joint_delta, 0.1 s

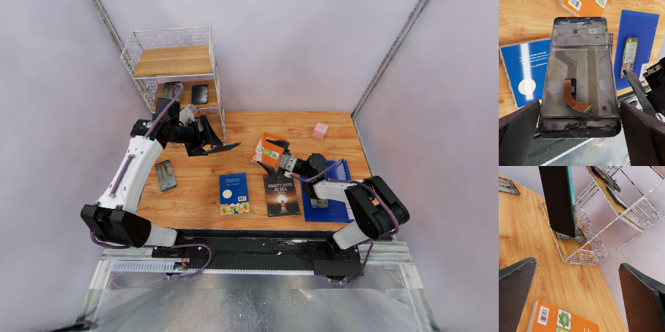R joints 26 91 32 72 -46 -30, 322 -33 234, 29 94 16, 69 -33 64, 83. L joints -9 82 87 -58 27 -30, 314 163 276, 45 -54 -71, 6 -78 62, 76. Camera -114 11 864, 51 2 -86, 2 -100 -1

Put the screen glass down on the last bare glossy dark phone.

R480510522514437537501 L470444465570382503486
